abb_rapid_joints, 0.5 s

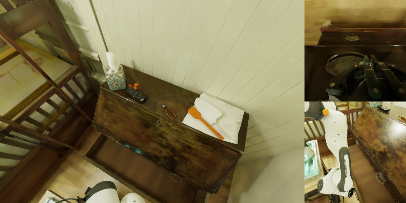R joints -31 67 -26 -116 123 130 -155, 268 -405 -200, 50 -4 -87, 8 100 0, 11. Camera 425 -304 1021, 47 20 -86, 39 -92 0
MoveAbsJ [-31.4,67.4,-25.6,-115.5,123.4,130.2,-154.9], vmax, fine, tool0;
g_MoveTo 10.6;

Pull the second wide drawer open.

MoveAbsJ [-31.4,67.4,-25.7,-115.5,123.4,130.1,-155.2], vmax, fine, tool0;
g_MoveTo 5.3;
